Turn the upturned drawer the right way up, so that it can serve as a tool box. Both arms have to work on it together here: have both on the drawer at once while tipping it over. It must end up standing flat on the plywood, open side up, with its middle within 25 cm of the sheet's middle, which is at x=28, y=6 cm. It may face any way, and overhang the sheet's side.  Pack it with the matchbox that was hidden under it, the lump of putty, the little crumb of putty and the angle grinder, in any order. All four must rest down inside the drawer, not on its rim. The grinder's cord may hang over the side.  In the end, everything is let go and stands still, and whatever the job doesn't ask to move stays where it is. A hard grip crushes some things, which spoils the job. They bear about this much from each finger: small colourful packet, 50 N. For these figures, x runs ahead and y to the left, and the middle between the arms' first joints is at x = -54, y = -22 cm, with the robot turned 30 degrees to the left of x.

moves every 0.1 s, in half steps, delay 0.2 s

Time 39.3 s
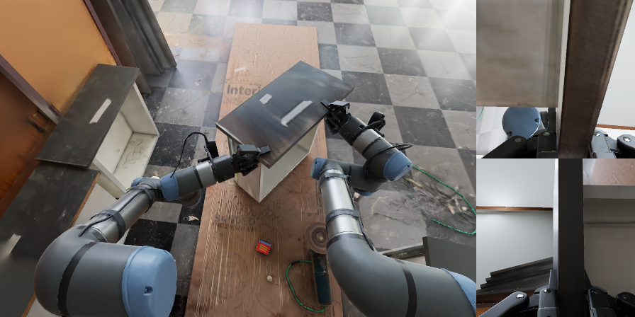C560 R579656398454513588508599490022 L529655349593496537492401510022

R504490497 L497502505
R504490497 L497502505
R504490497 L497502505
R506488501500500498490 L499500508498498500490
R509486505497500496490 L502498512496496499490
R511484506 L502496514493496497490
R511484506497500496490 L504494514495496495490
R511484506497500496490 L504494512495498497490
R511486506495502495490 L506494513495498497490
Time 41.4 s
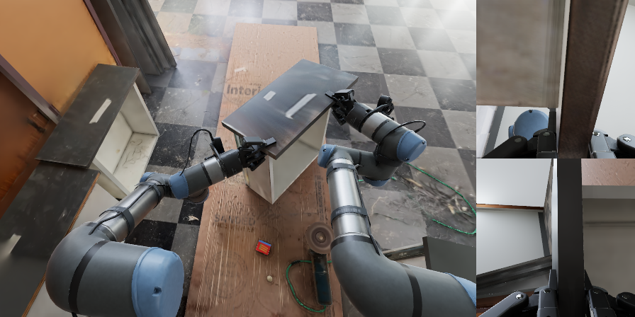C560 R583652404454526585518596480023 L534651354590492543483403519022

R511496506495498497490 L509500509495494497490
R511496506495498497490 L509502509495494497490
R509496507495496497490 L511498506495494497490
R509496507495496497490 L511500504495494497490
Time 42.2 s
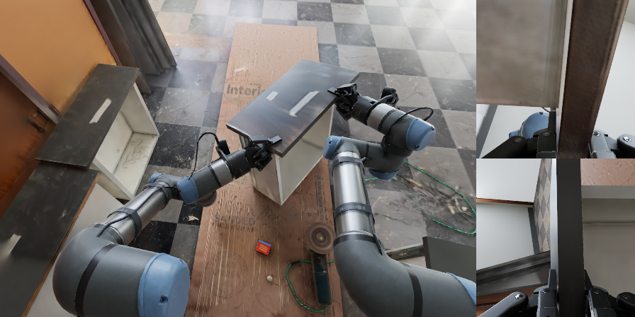C560 R586651407453533582524594476023 L538651355587491549477406524022

R511500502495496497490 L512500500495492497490
R511500504497496496490 L512500500495492497490
R511500502497496496490 L512500498495492497490
R511500502497496496490 L514500498495492497490
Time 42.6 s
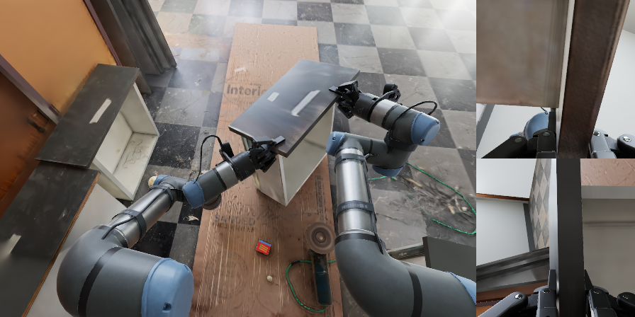C560 R587651407451535580527593475024 L541651355585491553474407525022

R510500500495496497490 L514500496495492497490
R512500500495494497490 L515500495495492497490
R510500498498494498490 L515500494495490497490
R512500498498494498490 L515500494496490499490
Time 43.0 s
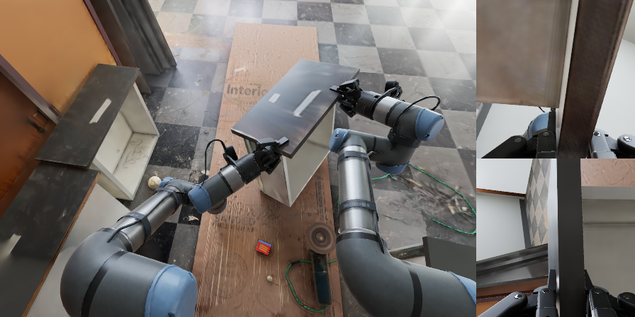C560 R588651408449539577530592474025 L544651354582490557471408526023

R510502498498494498490 L515500492498490498490
R510502498497494496490 L515500492498492498490
R512502496497494496490 L516500489497492496490
R511502494497494496490 L516498487497490496490
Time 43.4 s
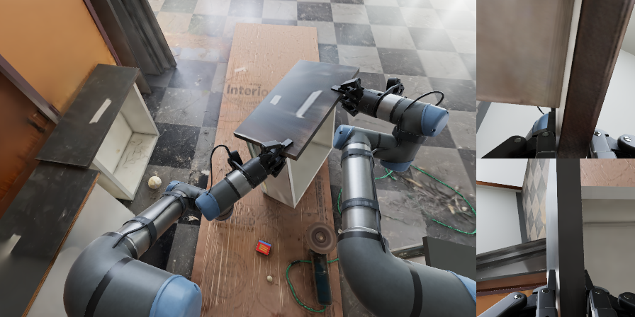C560 R589651408447540575532591474025 L546651353579491561469409526023

R511502494498494498490 L518498487497490496490
R509500494498492498490 L520498485498490498490
R509500492498492498490 L523498480498490498490
R509500491498492498490 L525498478498490498490
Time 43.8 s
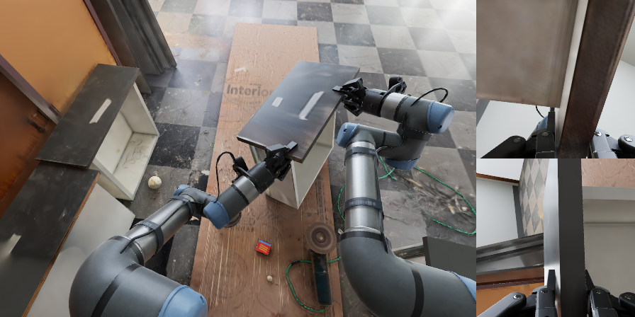C560 R590651407445542572535590474026 L550651350575490566466410526024

R500500500500500500490 L500500500500500500490
R500500500500500500490 L500500500
R498500500 L495500507
R507502495 L504500499
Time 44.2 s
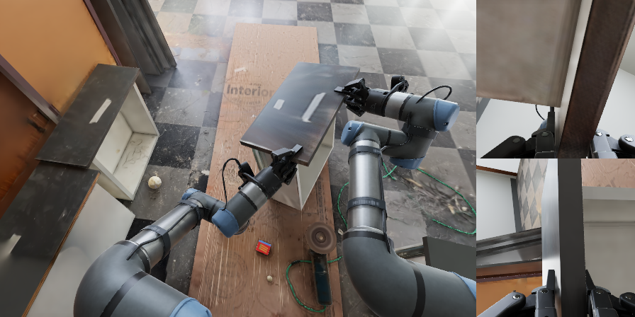C560 R591651406443543570537590475026 L552651349572491568465410526024

R504500497 L500500500
R502500502 L496500499
R501500504 L495500497
L498500498
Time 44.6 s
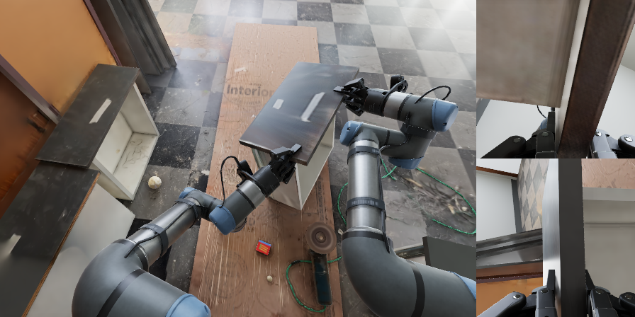C560 R591651406443543570537589475026 L552651349573491567465410526024

R504500499 L505498507
R497500505 L496500511
R497500505 L498500514
R495500507 L498500511
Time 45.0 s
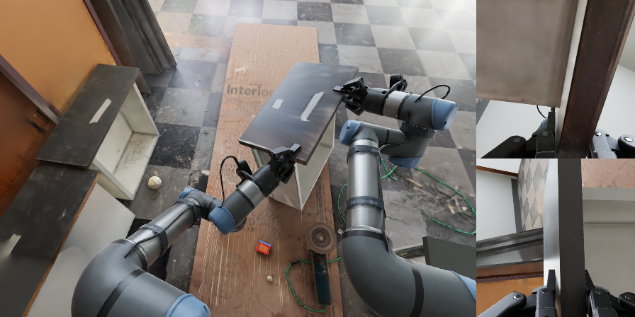C560 R591651407443543570537590475026 L551651349573491568465410526024

R498500511 L493502497
R503500520 L488504488
R507500517 L490502487
R514502512 L496502486
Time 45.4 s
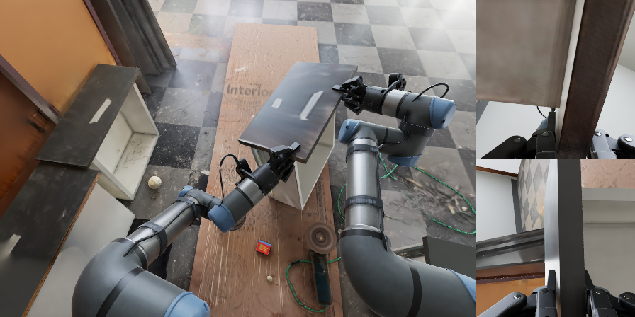C560 R590650408443543570537590475025 L551651350573491568465410525023

R516502514 L494502485
R516502512 L497502484
R518504513 L493502483
R520504513494502503490 L497502484
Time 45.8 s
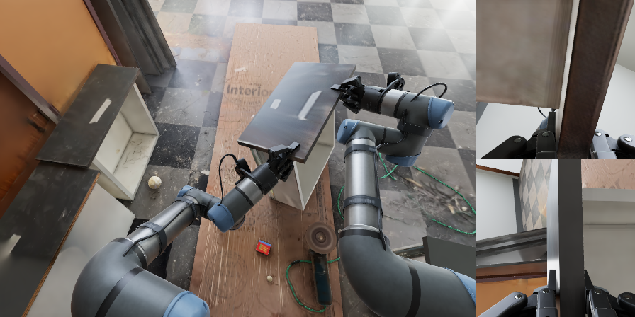C560 R588650408443542570538590477024 L550650350573490568465410525023

R523508515494502503490 L498506486
R525506516494502501490 L502504489
R526506510494502503490 L502508488
R523506502494502501490 L501506484
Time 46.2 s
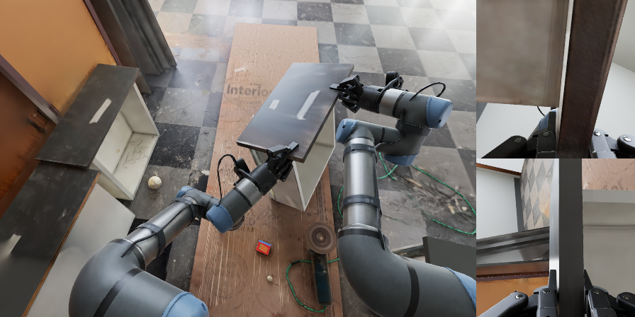C560 R588650409443542570538590477023 L550650350573490568465410525023

R527508502494504501490 L505504481
R527508502492502503490 L503506479
R525508502494504501490 L503506481
R512508500 L502508486
